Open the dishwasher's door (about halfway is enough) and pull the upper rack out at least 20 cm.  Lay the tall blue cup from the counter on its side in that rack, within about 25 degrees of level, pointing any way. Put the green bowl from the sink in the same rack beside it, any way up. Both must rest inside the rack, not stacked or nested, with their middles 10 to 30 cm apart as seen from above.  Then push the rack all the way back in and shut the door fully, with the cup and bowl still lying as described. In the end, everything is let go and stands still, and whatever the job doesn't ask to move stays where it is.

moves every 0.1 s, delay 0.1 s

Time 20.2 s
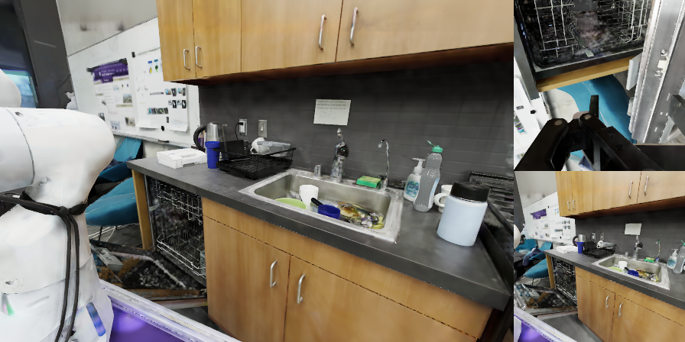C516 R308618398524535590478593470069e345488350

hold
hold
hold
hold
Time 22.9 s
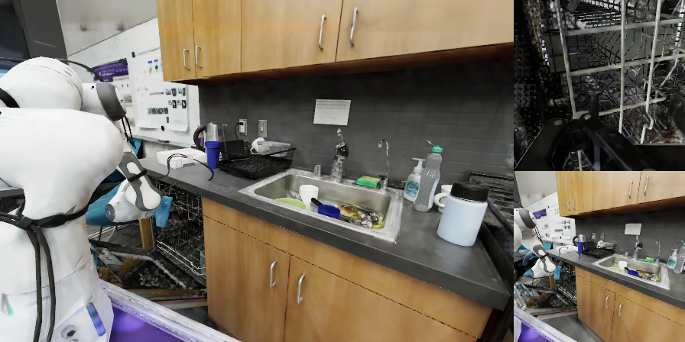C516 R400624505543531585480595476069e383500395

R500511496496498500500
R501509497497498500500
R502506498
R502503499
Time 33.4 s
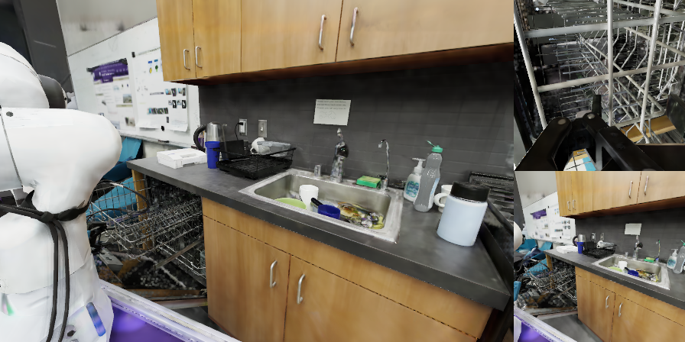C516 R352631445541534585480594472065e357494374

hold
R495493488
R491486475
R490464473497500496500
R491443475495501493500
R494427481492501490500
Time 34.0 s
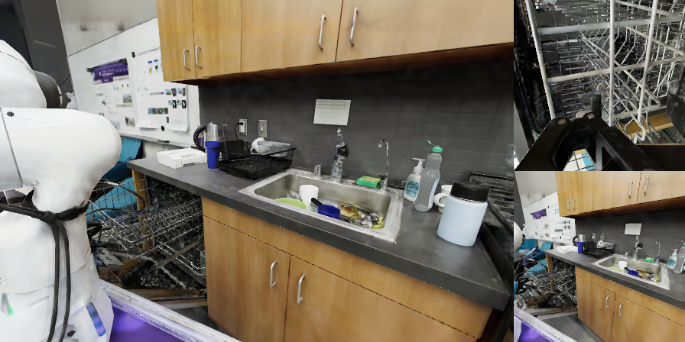C516 R349625439541534585482594471065e358488371

R497418486490501488500
R508421499488500485524
R517427509485500483524
R530440525483500481521
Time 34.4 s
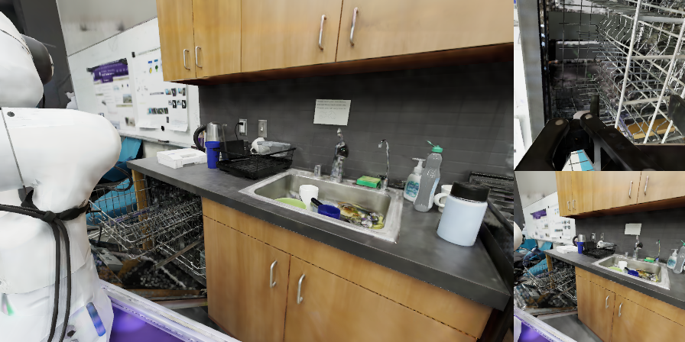C516 R348602438545534583495593465077e364471366

R538451538481500481512
R542458546480500481500
R542462549480500480500
R539463549480500480500
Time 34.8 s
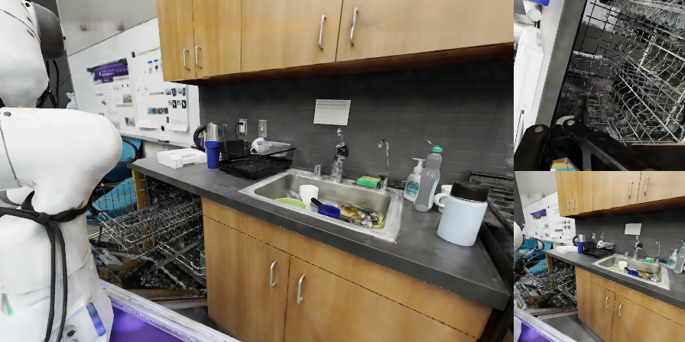C516 R359588451552537577513586451089e375460365

R535463548480499481500
R532463550481499481500
R531462553481499481500
R531463554481499481500
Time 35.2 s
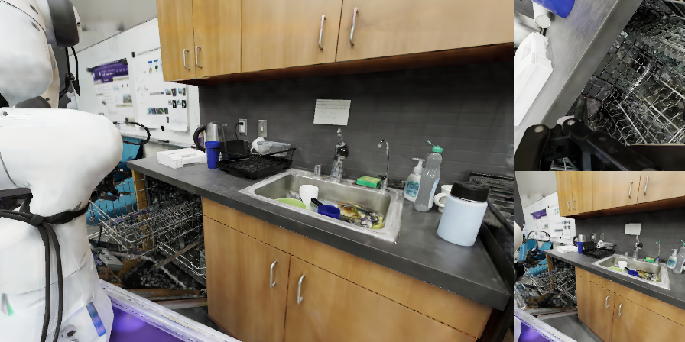C516 R370577463559537572528574439089e382456366

R531464555481499481500
R531464556481499481500
R531465557481499482500
R528469553483499484500
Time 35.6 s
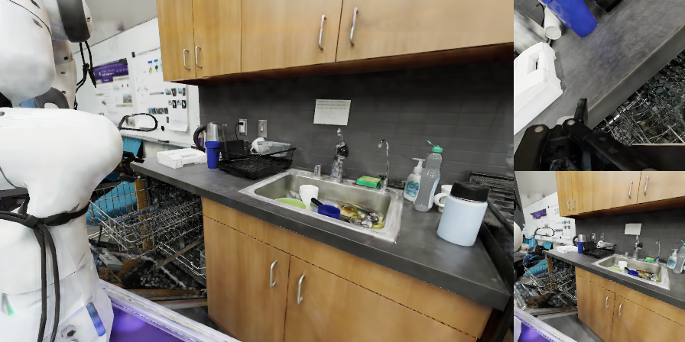C516 R381565477566535566542556428089e387454367

R525474549484499486500
R522479545486499487500
R521487546487499488500
R522495548488499489500
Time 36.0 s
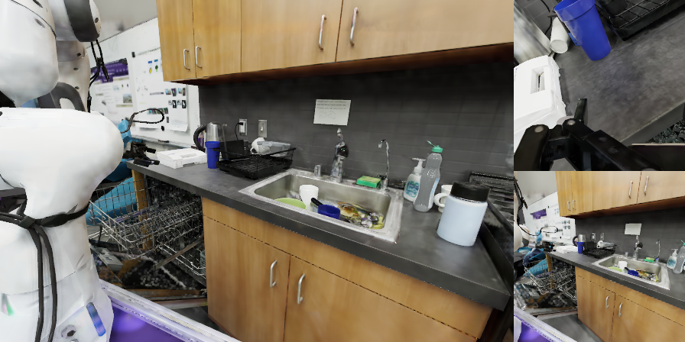C516 R391553490571533562551538422089e391455370

R524500550488500490500
R525506552489500490500
R526508553489500491500
R526510554490500491500
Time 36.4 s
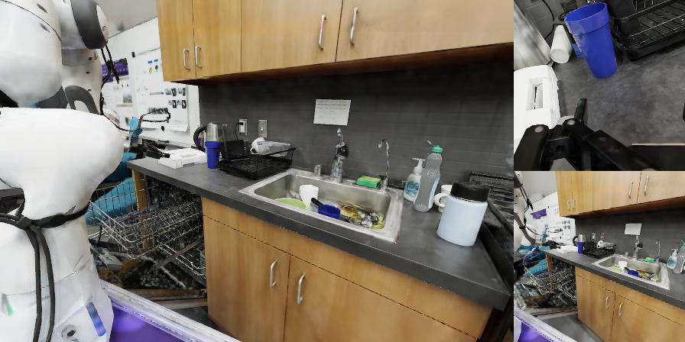C516 R400551501575530560554525420089e392459375

R526511555490500492500
R526511555491500492500
R524511553491499492500
R517511543493499494500
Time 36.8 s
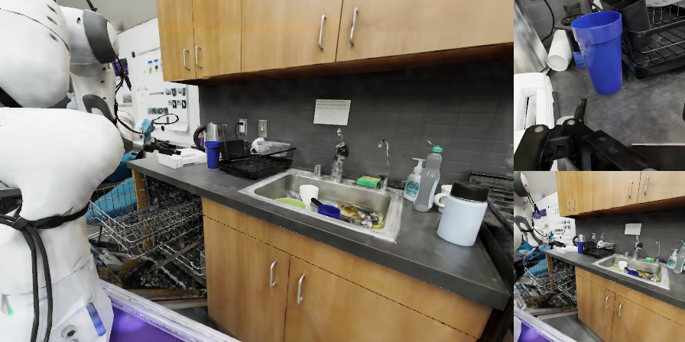C516 R408551513577528557556513418089e392465382

R514511539494499495500
R512510535494500496500
R511509533494500496500
R512509530495500497500
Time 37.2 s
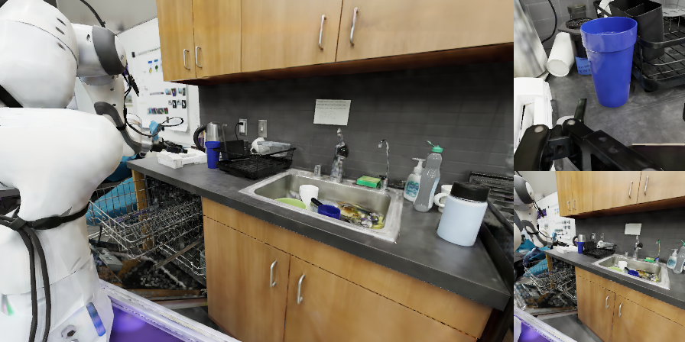C516 R412551520578526557557507418089e393471386

R511510526495500498500
R510510523496500499500
R508510521496500499500
R508510520496500499500
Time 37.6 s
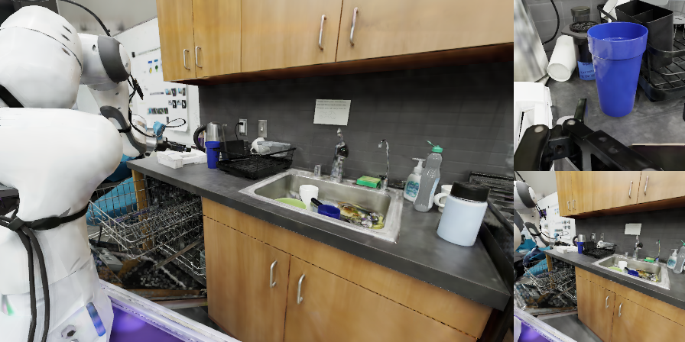C516 R414551524579525556557504418089e393474389

R508510519496500499500
R508511518496500500500
R507511516496500500500
R505511513497500501500
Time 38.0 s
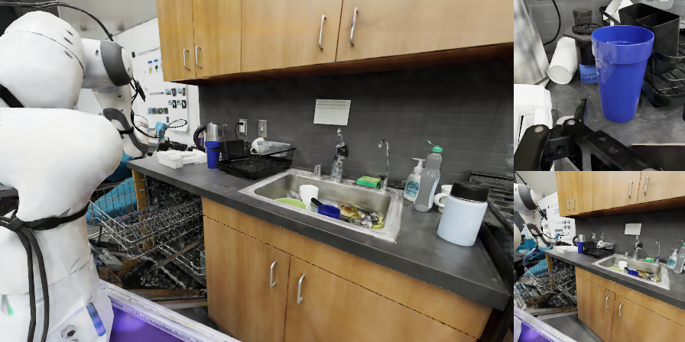C516 R416551527579524556558501418089e394476390

R504511511
R503511510
R503510510
R503510509
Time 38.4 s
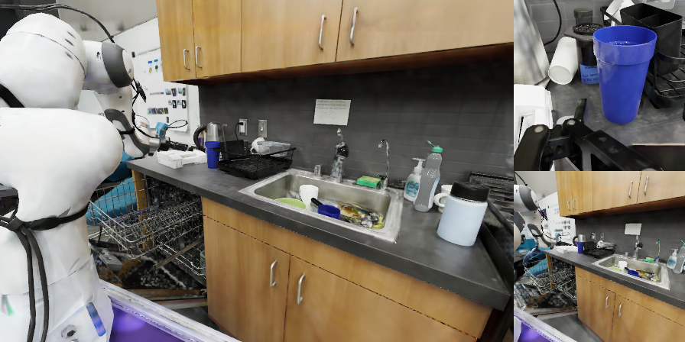C516 R416551528579524556558501418089e394477391

R503509509
R502506507
R501503504
hold
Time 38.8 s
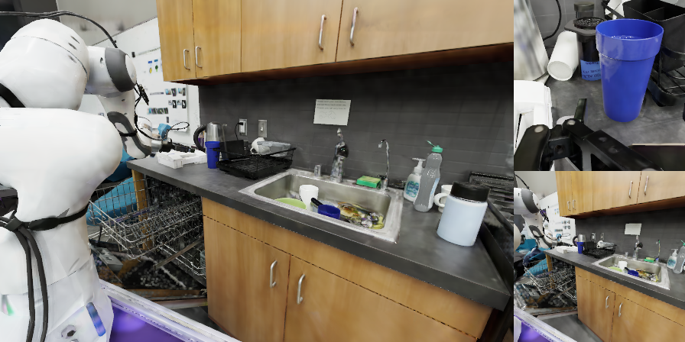C516 R417553530579526556558500418089e394479392

hold
R498499498
R499499498
R499500497
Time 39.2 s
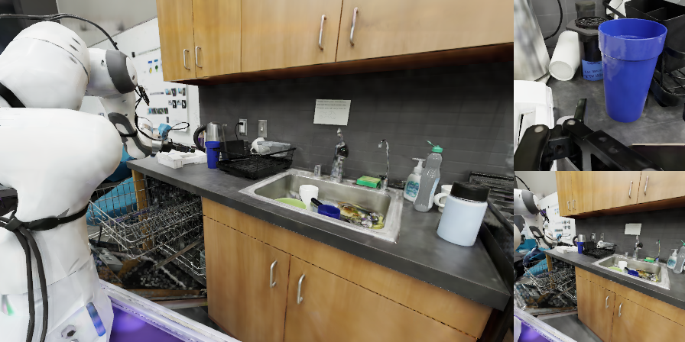C516 R417553531579526556558500418089e395480393

R500499498
R501499498
R501499498
R501499498
R501499498
R501499498
R512505505500503500500
R523511513500505500500
R530515518500506499500
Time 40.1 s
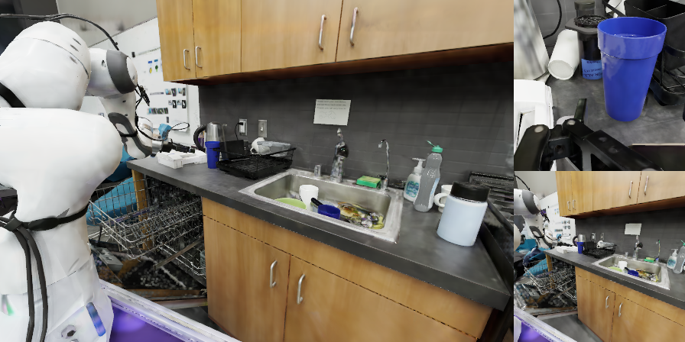C516 R419554531580527554556500417089e396482393

R535518524500506499500
R533520526501506499500
R528519525501505499500
R520516522501503499500
